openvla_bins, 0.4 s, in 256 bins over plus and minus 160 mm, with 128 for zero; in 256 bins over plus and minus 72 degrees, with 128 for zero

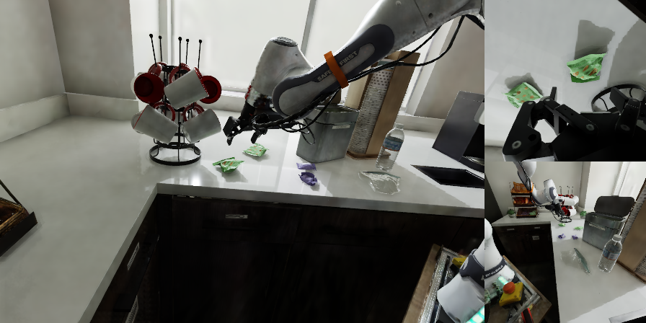R -6 -62 815, -31 67 68, -87 9 -49, 89. Camera 389, 11 -90 -41

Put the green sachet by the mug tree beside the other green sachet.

117 145 144 129 127 128 255
